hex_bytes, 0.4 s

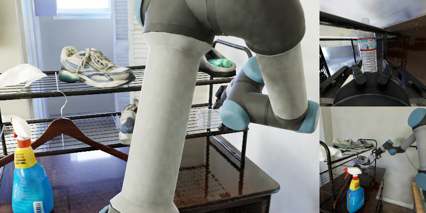R 194 399 1072, -21 71 68, 14 71 -69, 67. Camera 588, 0 32 95, 100 0 0

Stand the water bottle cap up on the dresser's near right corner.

7F4794864800800800354
